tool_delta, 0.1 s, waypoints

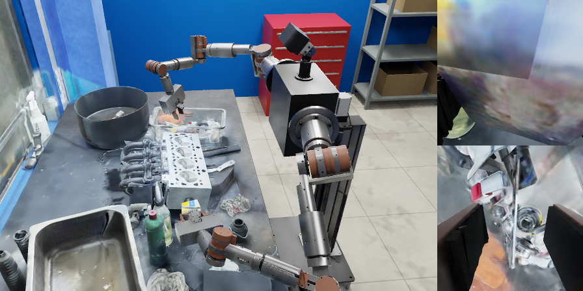R -212 974 1714, 21 96 16, -50 25 -83, 38. L -96 951 946, -31 30 90, 95 0 33, 61. Camera 1107, 0 56 83, 100 0 0

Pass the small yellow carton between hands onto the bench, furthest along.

R497501508500500500498 L412487521521499492498
